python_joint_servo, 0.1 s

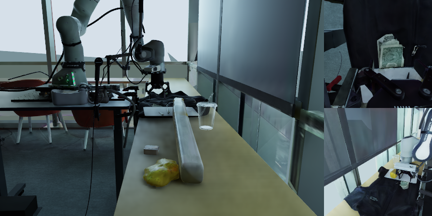R joints -3 34 3 -136 -10 170 94, 482 19 71, 0 0 -100, 100 10 0, 86. Camera 512 -1566 365, 0 98 -22, 100 0 0
arm.servo_j([-0.051, 0.594, 0.057, -2.365, -0.183, 2.963, 1.645])
arm.gripper.move(0.086)

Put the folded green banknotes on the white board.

arm.servo_j([-0.033, 0.669, 0.038, -2.328, -0.191, 2.998, 1.640])
